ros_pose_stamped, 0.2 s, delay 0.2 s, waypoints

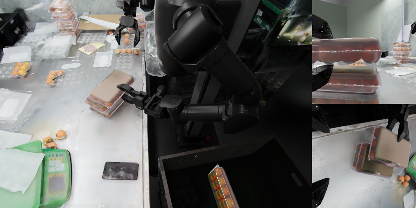R 273 -229 227, 17 57 -80, 96 -29 0, 92. L 291 65 159, 86 -51 1, 1 -1 -100, 51. Camera 112 633 756, -1 -62 -78, -100 2 0
right_pose: {position: {x: 0.2732, y: -0.2286, z: 0.2268}, orientation: {x: -0.763, y: -0.564, z: -0.254, w: 0.189}}
right_gripper: {position: 0.0924}
left_pose: {position: {x: 0.2910, y: 0.0649, z: 0.1592}, orientation: {x: -0.348, y: 0.612, z: -0.618, w: 0.350}}
left_gripper: {position: 0.0509}

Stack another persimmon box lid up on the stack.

right_pose: {position: {x: 0.2732, y: -0.2290, z: 0.2267}, orientation: {x: -0.763, y: -0.563, z: -0.254, w: 0.189}}
left_pose: {position: {x: 0.3117, y: 0.0524, z: 0.1352}, orientation: {x: -0.349, y: 0.615, z: -0.617, w: 0.344}}
left_gripper: {position: 0.0104}
